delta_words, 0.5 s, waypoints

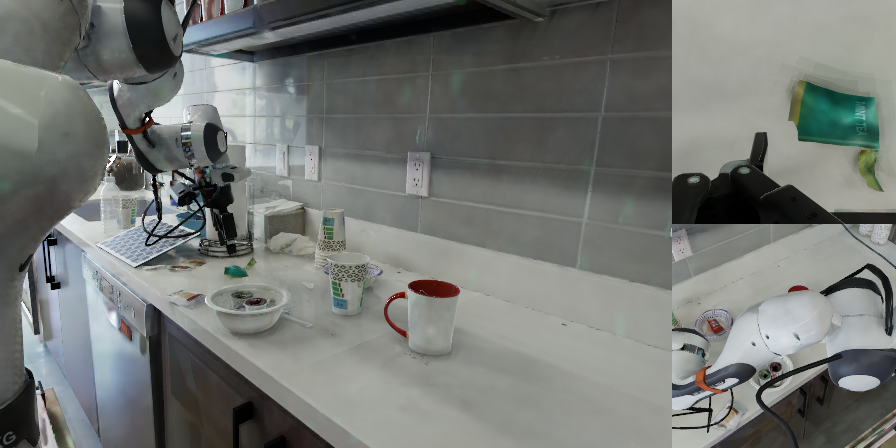R -259 294 1089, 15 98 8, -44 -1 90, 84. Camera 366, 1 20 98, 100 -3 0

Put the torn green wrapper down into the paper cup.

R down 20 away 7 cw 1 open 1
